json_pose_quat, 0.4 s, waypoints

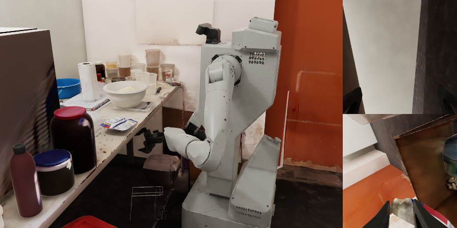R 131 -333 -369, -88 -13 -45, 47 -29 -84, 28. L 449 247 -159, 93 -1 -36, -36 -1 -93, 90. Camera -325 1613 581, 36 -87 -34, -92 -38 0
{"right": {"position": [0.131, -0.333, -0.369], "rotation": [0.268, -0.662, -0.535, 0.451], "gripper": 0.028}, "left": {"position": [0.449, 0.247, -0.159], "rotation": [0.396, -0.584, 0.583, -0.402], "gripper": 0.090}}

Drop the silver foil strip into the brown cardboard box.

{"right": {"position": [0.131, -0.333, -0.370], "rotation": [0.268, -0.662, -0.534, 0.452], "gripper": 0.054}, "left": {"position": [0.449, 0.245, -0.158], "gripper": 0.089}}
